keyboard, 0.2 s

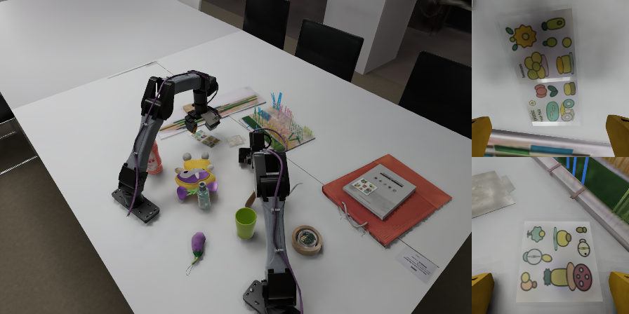R 87 944 1012, 3 63 78, 100 0 -4, 92. L -148 894 1144, 0 100 -1, -73 -1 -69, 91. Camera 956, 0 69 73, 100 0 0

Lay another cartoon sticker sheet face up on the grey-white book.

L> x1
